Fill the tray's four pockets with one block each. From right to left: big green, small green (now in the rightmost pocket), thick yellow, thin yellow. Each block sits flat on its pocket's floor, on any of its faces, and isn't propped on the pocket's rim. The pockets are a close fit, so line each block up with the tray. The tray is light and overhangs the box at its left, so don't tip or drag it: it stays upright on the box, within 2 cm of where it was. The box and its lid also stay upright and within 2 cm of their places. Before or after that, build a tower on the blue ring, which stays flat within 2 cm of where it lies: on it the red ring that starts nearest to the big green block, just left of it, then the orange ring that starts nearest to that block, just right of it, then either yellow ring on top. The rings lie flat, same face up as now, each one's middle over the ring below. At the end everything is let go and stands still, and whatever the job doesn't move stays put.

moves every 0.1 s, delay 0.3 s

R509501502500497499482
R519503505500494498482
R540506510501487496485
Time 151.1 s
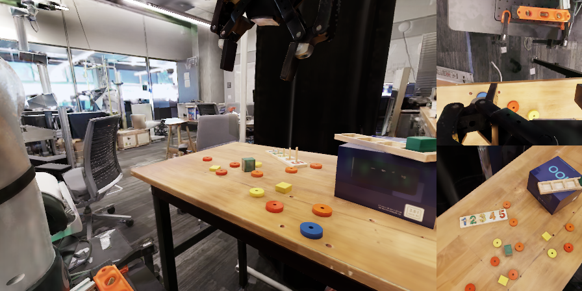C512 R508495319477597506427478565082e413421270

R558508515501481494494
R576511518500476493500
R587513520499473493500
R593514521499471492500
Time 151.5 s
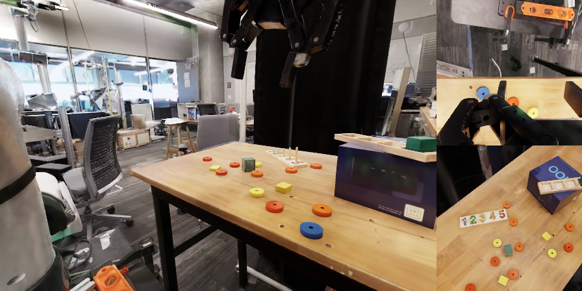C512 R514496321479598506421479558065e419419272

R597514521498470492500
R595514521498471492500
R593512522499472492500
R586511522500474493500
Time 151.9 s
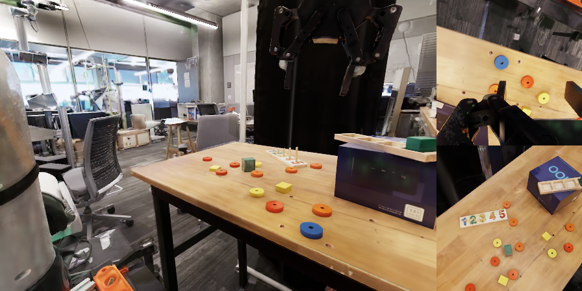C512 R534500327485599504408485537065e433415280

R580510520500476494500
R570508518500479494500
R563507516500481494500
R553505514501484495500
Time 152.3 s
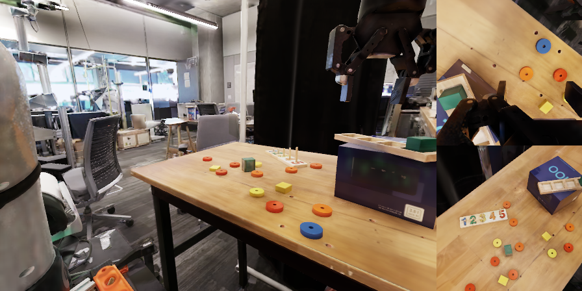C512 R558504332492600500401492511065e450414295

R546503512501486496500
R537501508501490496500
R530500505501492497500
R521499503501495498500
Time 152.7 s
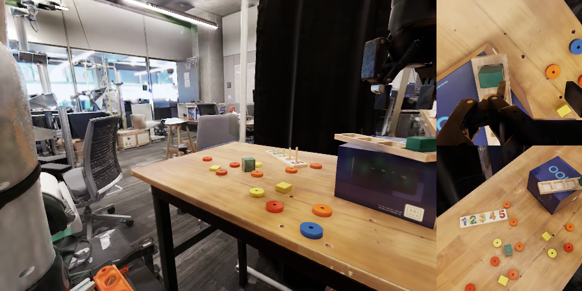C512 R573507337497600499400497493065e461417306

R515498502501497498500
R510498501
R508498501
R507498501
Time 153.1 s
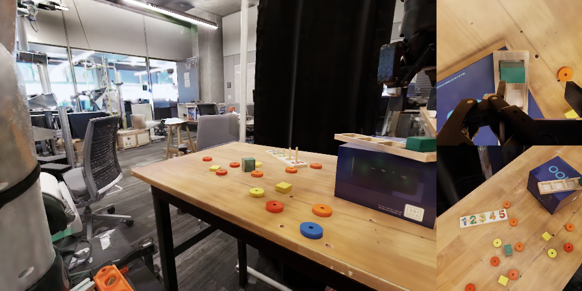C512 R580508338499600498401498486065e466419310

R507498501
R506498501
R505499500
R503500500
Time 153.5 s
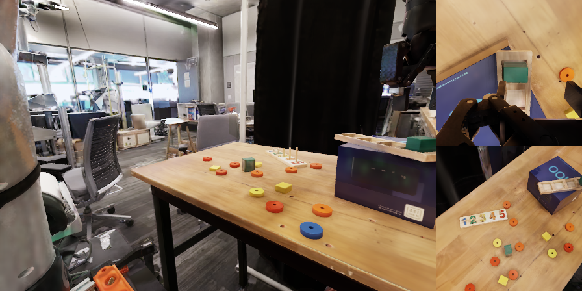C512 R581508339499600499401499485065e467420311

hold
hold
hold
hold
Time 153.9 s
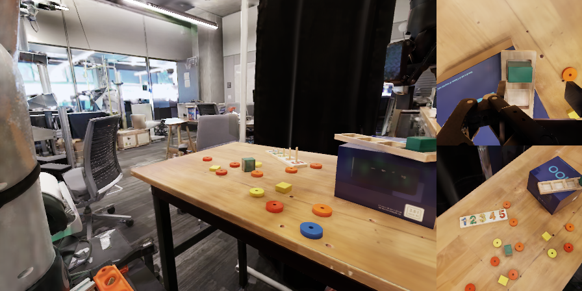C512 R582507339500600499401500484065e467420311

hold
R504505502
R508511504
R510518505500501500500
R510524504
R507519502
R505512501
R502506501
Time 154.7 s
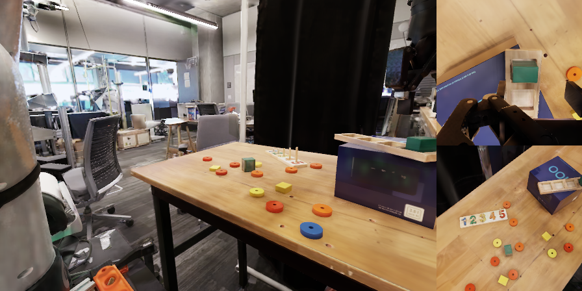C512 R584510340500600500401500485065e469421312

R501504501
R500508501
R499512501
R499514501
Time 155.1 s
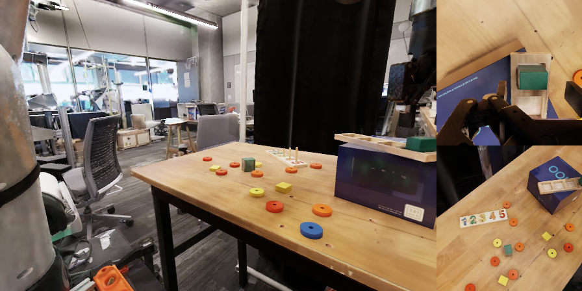C512 R585515340500600499401500485065e471423315

R498515501
R497513501
R496512501
R495512501
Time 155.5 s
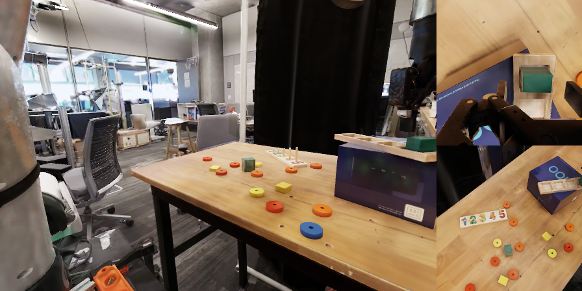C512 R586517340500600499401500485065e472423315

R495510501
R495508501
R495505501
R495503501
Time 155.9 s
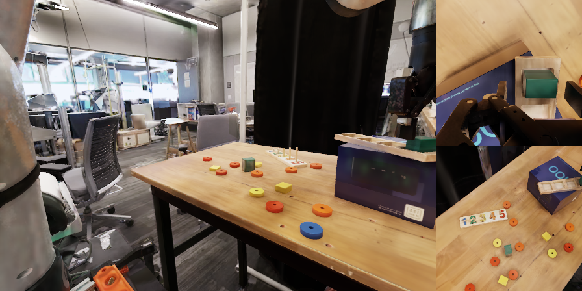C512 R587520340500600499401500485065e473424316

R495503501
R495503501
R495502501
R495500500
R496499500
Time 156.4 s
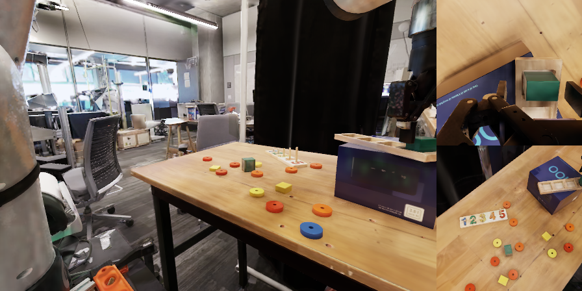C512 R587522340500600499401500485065e473424316

R497498500501500500460
R497497500501500500460
R498498500501500500460
R499499500500500500460
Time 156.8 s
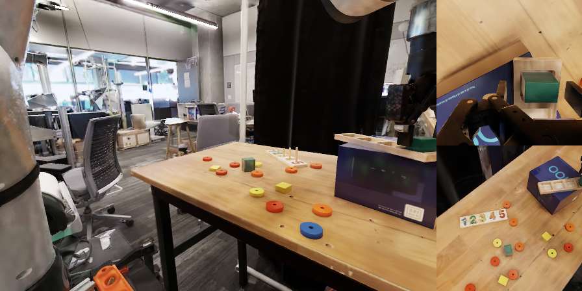C512 R586523340500600499401500485064e473424316

R499500500500500500460
R500501500500500500464
R500502500500500500465
R501501500500500500465
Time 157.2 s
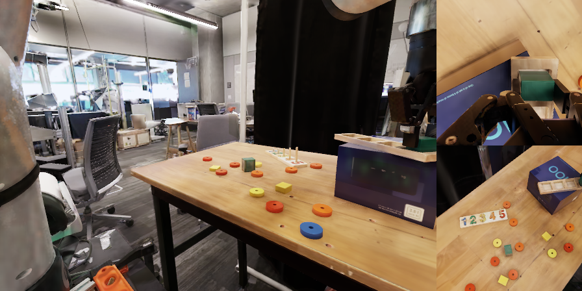C512 R585522340500600500401500485035e472423315

R501501500500500500465
R499498500
R498494500501500499490
R497490501
R497486501502500498490
R498485501
R499486501502500498490
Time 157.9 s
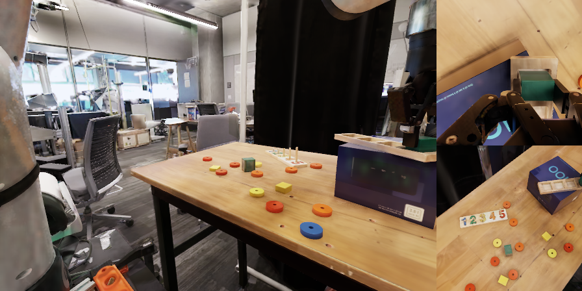C512 R585522340500600500401500485035e472423315

R499484505
R498482508
R497489519499500500490
R496496528497499502490
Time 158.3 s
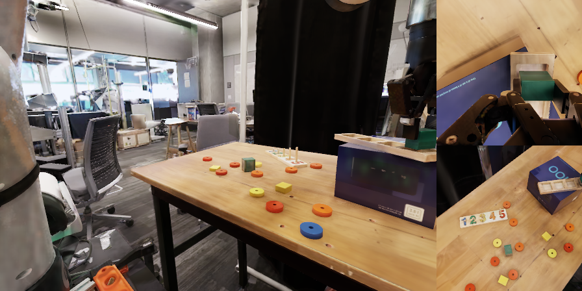C512 R585518341502600503401502485035e470422313

R496503530496500502490
R498508528496500503490
R501509519495501503490
R503508512495502503490
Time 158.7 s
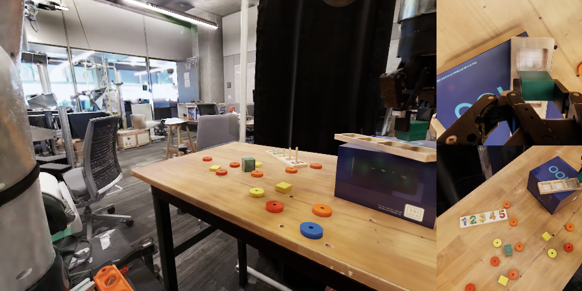C512 R584516346503600504402504483035e469421313

R505505506496502502490
R505502503496502502490
R504499502496502502490
R504498501497502502490
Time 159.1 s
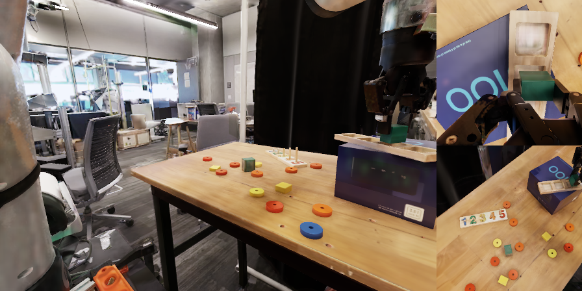C512 R582518352502600503402502481035e470422316

R503498501497502502490
R503499501497502502490
R503500501497502501490
R503501500497502501490
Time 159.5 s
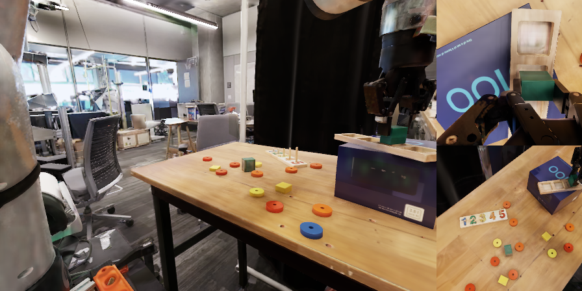C512 R583519353502600503402502481035e470423316

R502503499
R501505497
R500506497
R499507497
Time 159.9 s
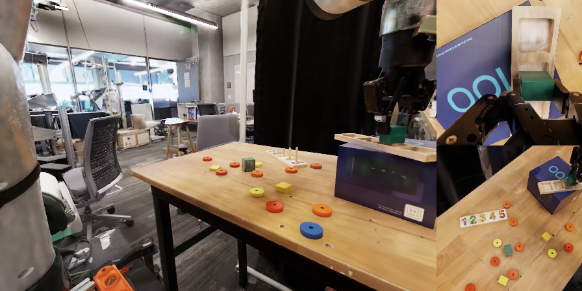C512 R583519354500600501401500483035e472424318

R499508497
R499508498
R499506498
R500504498
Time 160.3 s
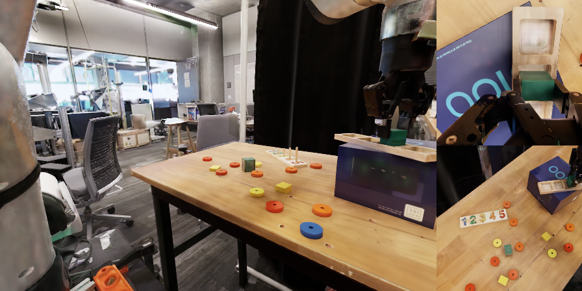C512 R583521353499600500401499484035e473425319

R500502498
R500502498
R500502498
R500502498
